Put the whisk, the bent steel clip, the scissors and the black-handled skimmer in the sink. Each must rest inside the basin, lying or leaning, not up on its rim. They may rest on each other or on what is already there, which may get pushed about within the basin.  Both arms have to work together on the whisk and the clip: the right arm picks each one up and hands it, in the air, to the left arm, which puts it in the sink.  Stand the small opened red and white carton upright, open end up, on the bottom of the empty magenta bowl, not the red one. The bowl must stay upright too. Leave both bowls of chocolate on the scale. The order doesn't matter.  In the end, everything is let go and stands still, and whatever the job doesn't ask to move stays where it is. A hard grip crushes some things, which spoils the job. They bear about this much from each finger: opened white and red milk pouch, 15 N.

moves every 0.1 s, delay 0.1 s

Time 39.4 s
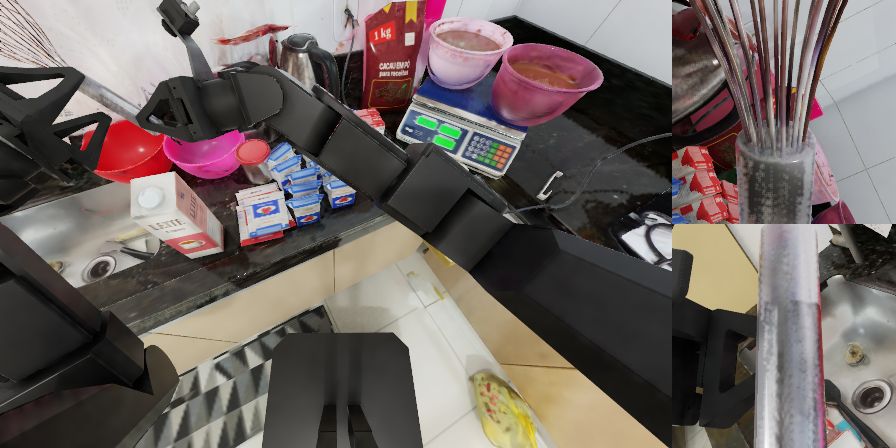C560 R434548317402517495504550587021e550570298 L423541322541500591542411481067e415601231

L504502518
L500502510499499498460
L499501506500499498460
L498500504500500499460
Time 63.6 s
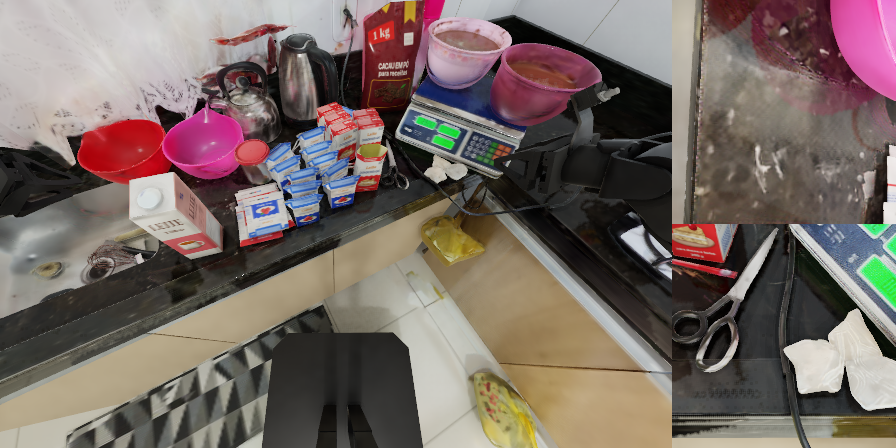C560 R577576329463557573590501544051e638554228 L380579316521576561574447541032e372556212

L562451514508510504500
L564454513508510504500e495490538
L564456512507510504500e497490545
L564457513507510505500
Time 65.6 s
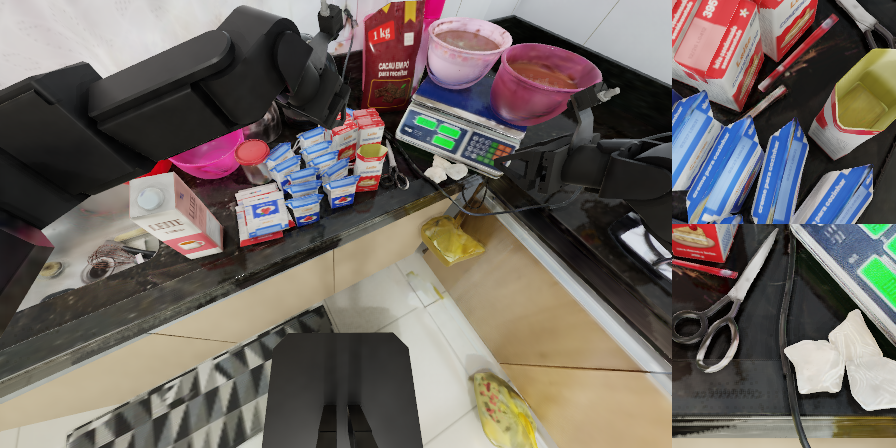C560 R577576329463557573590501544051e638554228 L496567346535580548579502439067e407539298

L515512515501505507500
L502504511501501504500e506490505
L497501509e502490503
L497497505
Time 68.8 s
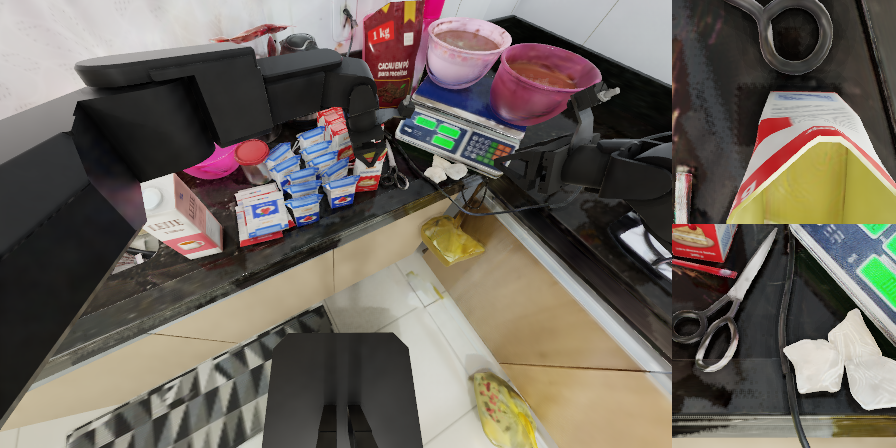C560 R577576329463557573590501544051e638554228 L518600355523597505516501401065e444533312

L500508495499500500495
L500508494499501501495
L500508494499501501495
L500506496499500500495
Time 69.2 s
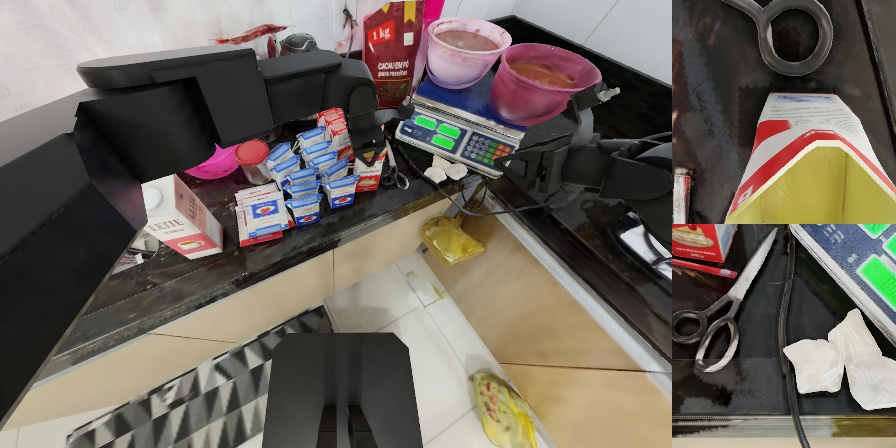C560 R577576329463557573590501544051e638554228 L518601355523597505515501401057e444533312

L501502497499500500495
L500500499500500500495
L501499499500500500495
L500499499500500500495
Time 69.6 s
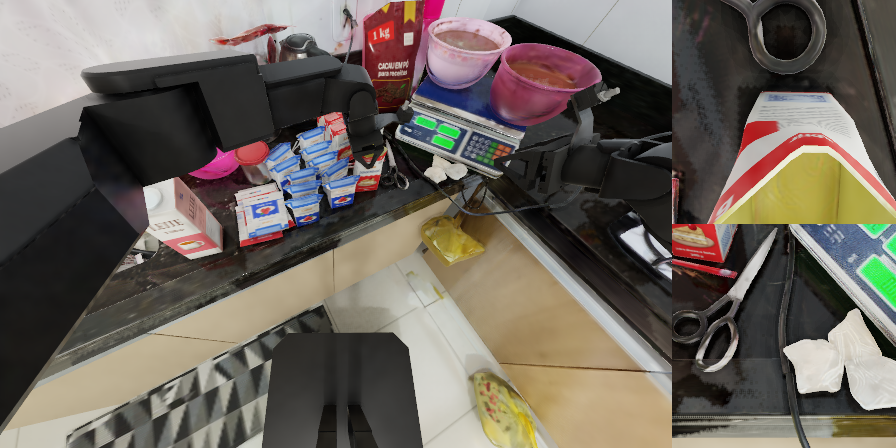C560 R577576329463557573590501544051e638554228 L518602354523597504515500401051e444534312

L500499500500500500495
L500499500500501500495
L500499500500500500495
L500499500500500500495
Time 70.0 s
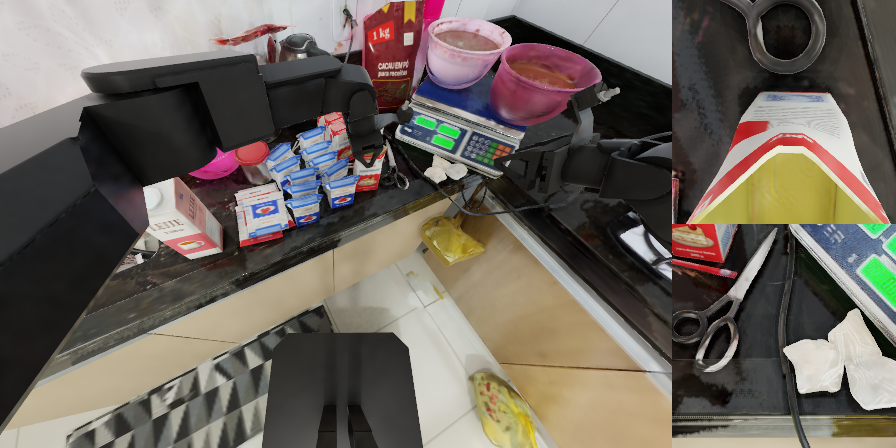C560 R577576329463557573590501544051e638554228 L518602354523597504515500401044e444534312

hold
hold
L500499500500500500508
hold
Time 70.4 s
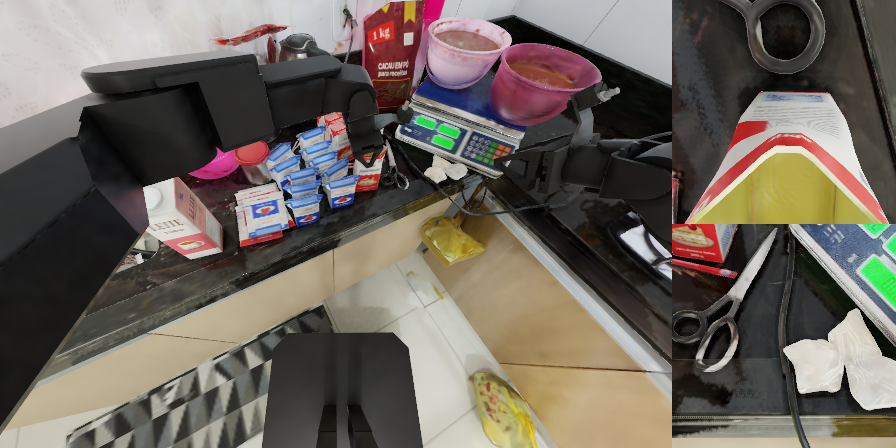C560 R577576329463557573590501544051e638554228 L518602354523597504515500401043e444534312

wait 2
L500493500
L500487501
L500471500
L501456501
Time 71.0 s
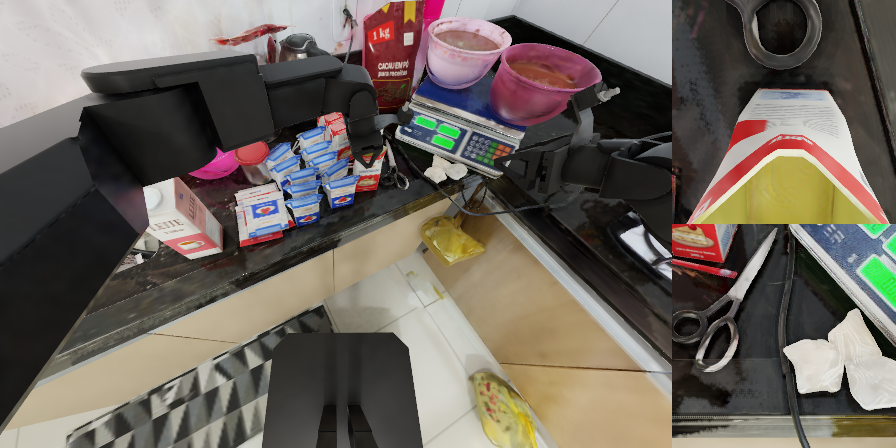C560 R577576329463557573590501544051e638554228 L517602353521598502515499401043e444533312

L504439505503501497500
L500432511504499497500
L495433510504499497500
L493437507503500497500
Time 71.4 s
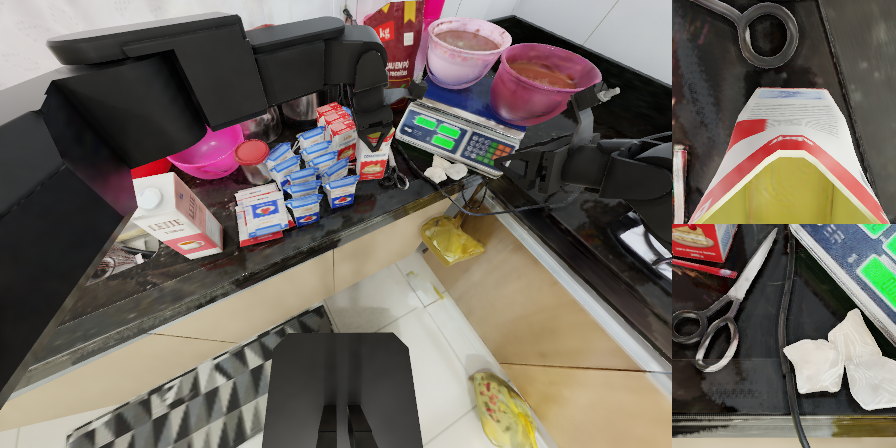C560 R577576329463557573590501544051e638555228 L519585352521598502514499401043e441526312

R496504503501501500500 L472454511510503494500e463467494
R492509505502502500500 L452469517517506490500e441477487
R478521510505504502500 L426490518516504494500
R467532513506506504500 L425502515512502493500
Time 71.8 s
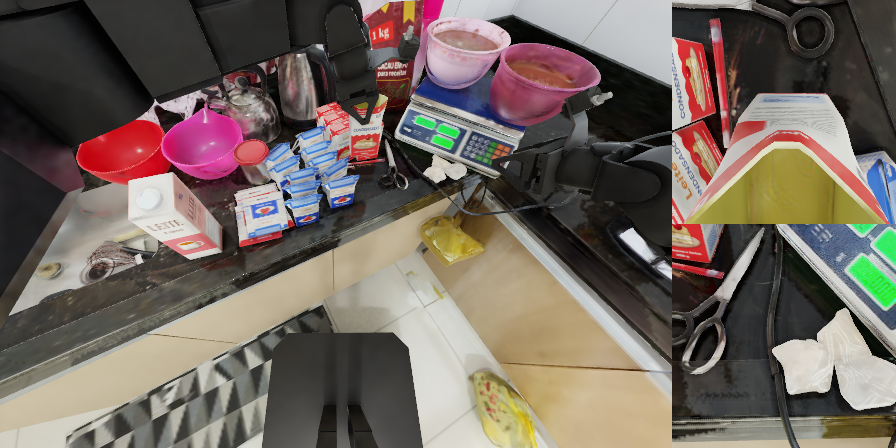C560 R580580332467555577591498541051e638561231 L511574358531594515508513401043e431521311

R457540515506507505500 L432501510506500495500
R458542519508509503500 L437497505500497497500
R460541518507510502500 L436487510497494499500
R463540516505510501500 L433484514496491500500e470494482
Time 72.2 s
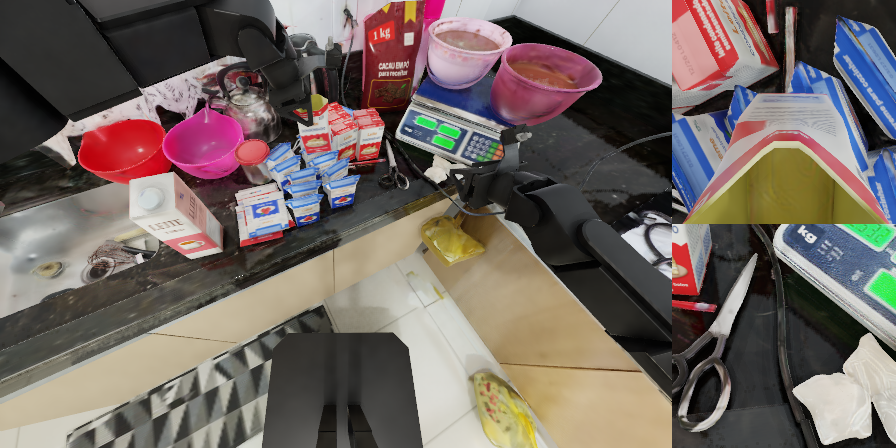C560 R564592336477544587596496528051e622578233 L482576359534592519508518402043e408519301

R473528512503506500500 L428482520496489502500e475492483
R482519509501504500500 L427479520496488500500
R494506507 L426483518495488501500
R496500506 L425479519496488502500
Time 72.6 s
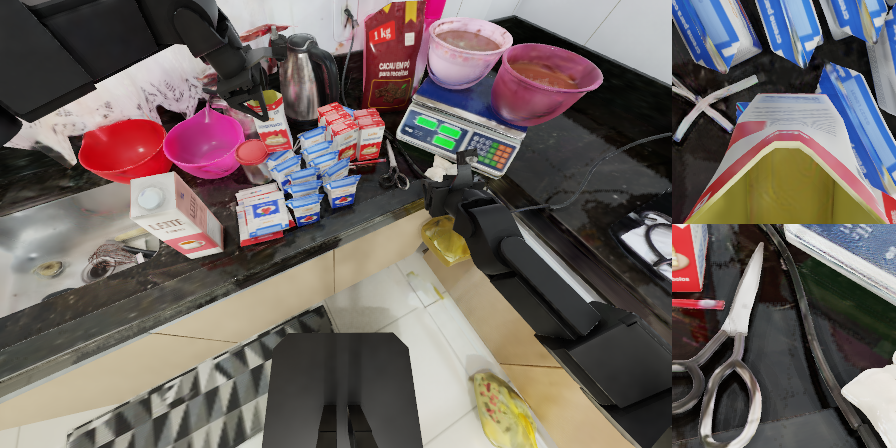C560 R556603339485541590598494518051e610590236 L457574362530595513515509402043e400518296

R496497504 L427479520497488503500
R497497504 L430481517497489502500
R497497503 L446484513498490501500
R497498503 L461484512499491501500
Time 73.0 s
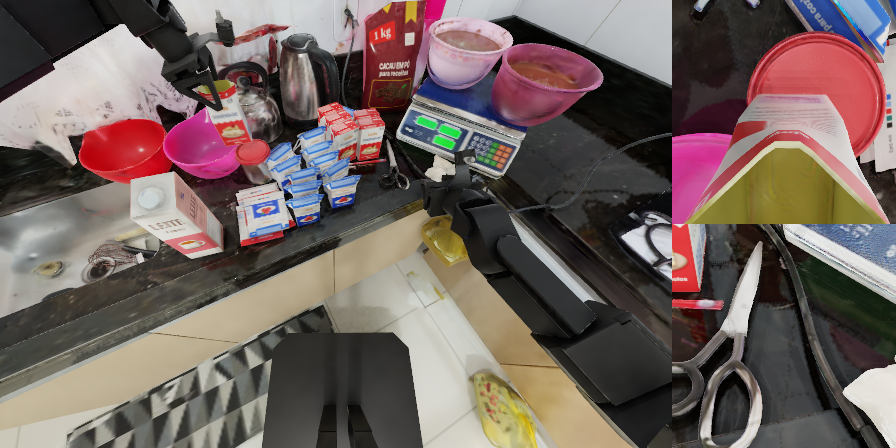C560 R555603340486541590598494518051e609590236 L434572366525597508524502403043e398514295

R498498503 L480485507501496500500
R498499502 L490485507502497499500
R499499501 L497486505
L497486505
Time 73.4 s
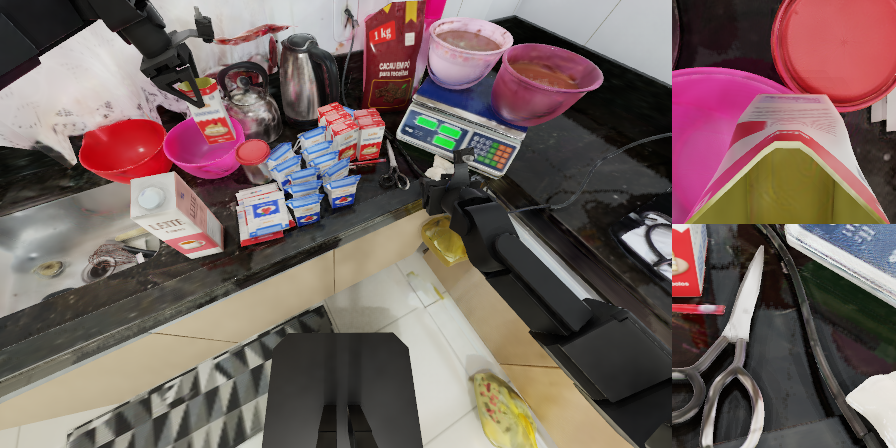C560 R555603341485540590598495518051e609590237 L426571367523597507529500404043e399513295

L498486505
L499486504
L499489504
L500494501
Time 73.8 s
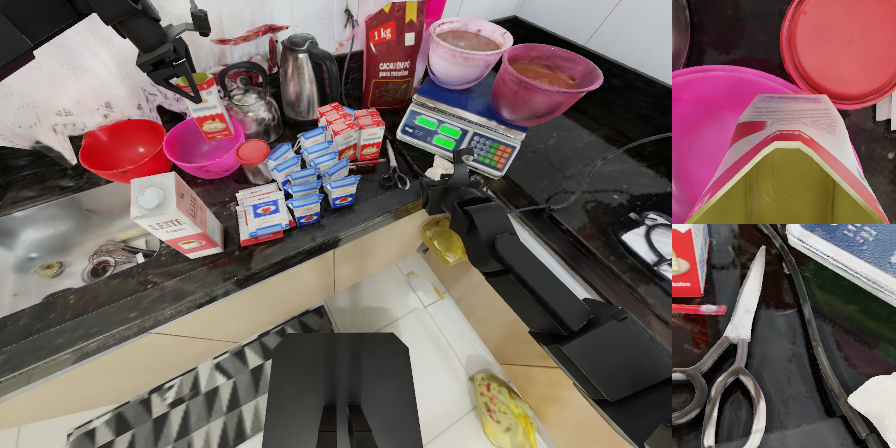C560 R555603341485540590598495518051e608590237 L426568368524597509530502404043e399512295

L499498500
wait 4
R498501504498501501500 L497499502500496500500
R495504507496502501500 L493499503500493500500
R488509518492506501500 L484500505499486501500
